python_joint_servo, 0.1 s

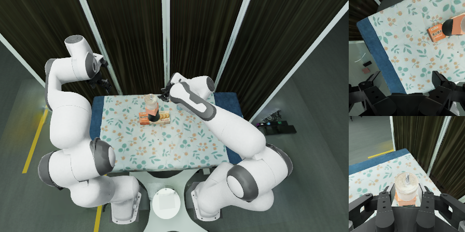R joints 49 -20 -26 -138 47 149 -123, 501 12 392, 33 68 -65, 90 -43 0, 40. L joints 5 -7 5 -107 1 100 -14, 516 349 417, 0 0 -100, -36 -93 0, 85. Camera -106 -23 1238, 47 -3 -88, -3 -100 2
right.servo_j([0.861, -0.358, -0.460, -2.404, 0.827, 2.604, -2.152])
right.gripper.move(0.040)
left.servo_j([0.087, -0.116, 0.089, -1.866, 0.016, 1.748, -0.246])
left.gripper.move(0.085)

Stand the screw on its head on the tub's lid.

right.servo_j([0.862, -0.354, -0.461, -2.398, 0.828, 2.603, -2.155])
